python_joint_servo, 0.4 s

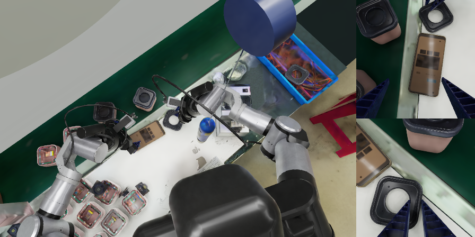R joints -46 -35 45 -75 -64 54 -119, 456 -75 13, 25 48 -84, 88 -47 0, 22. L joints -37 53 -38 -98 70 59 119, 412 138 80, 23 -47 -85, -91 -40 -2, 98. Camera 138 25 1112, 25 -9 -96, -33 -95 0
right.servo_j([-0.802, -0.607, 0.791, -1.305, -1.111, 0.935, -2.077])
right.gripper.move(0.022)
left.servo_j([-0.638, 0.931, -0.661, -1.711, 1.222, 1.038, 2.077])
left.gripper.move(0.098)

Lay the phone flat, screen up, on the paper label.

right.gripper.move(0.000)
left.servo_j([-0.736, 0.857, -0.728, -1.641, 1.277, 1.116, 2.218])
left.gripper.move(0.097)
